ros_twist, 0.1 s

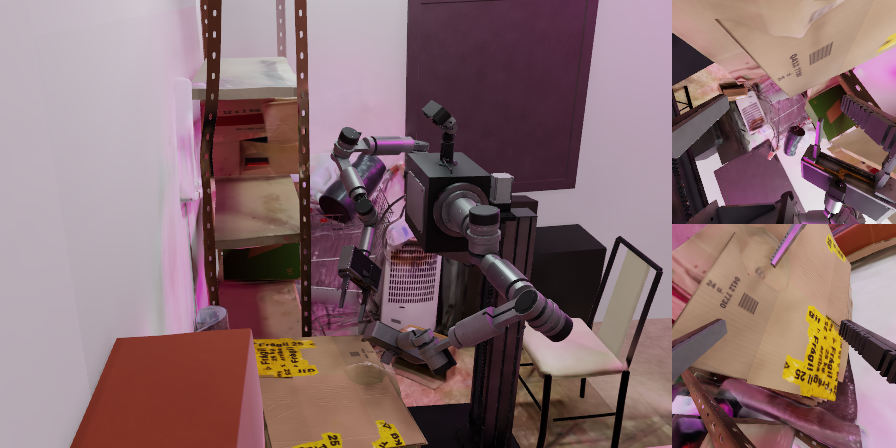R 308 187 181, 29 72 -63, 62 36 70, 92. L 241 291 121, 17 -81 -56, 88 -13 46, 92. Camera 527 1773 1033, -10 -93 -34, -99 11 0

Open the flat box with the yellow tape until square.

right_twist: {linear: {x: 0.000, y: 0.000, z: 0.000}, angular: {x: 0.00, y: 0.00, z: 0.00}}
right_gripper: {position: 0.092}
left_twist: {linear: {x: 0.000, y: 0.000, z: 0.000}, angular: {x: -0.01, y: 0.03, z: 0.01}}
left_gripper: {position: 0.092}
